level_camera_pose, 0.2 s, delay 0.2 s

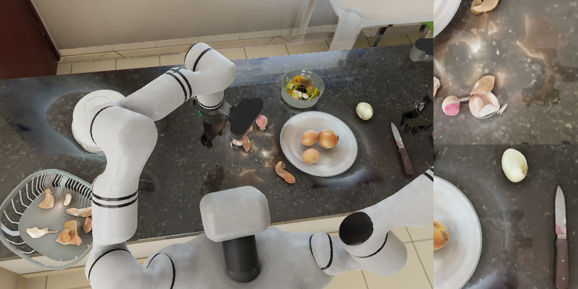R 488 720 478, 1 100 0, 100 -1 1, 20. L -6 779 494, 3 99 16, -60 15 -79, 38. Camera 883, 0 85 52, 100 0 0
R622680370501600500600499501020 L498695373503599516440515421038

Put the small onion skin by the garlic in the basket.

L510695378503598518434515427039
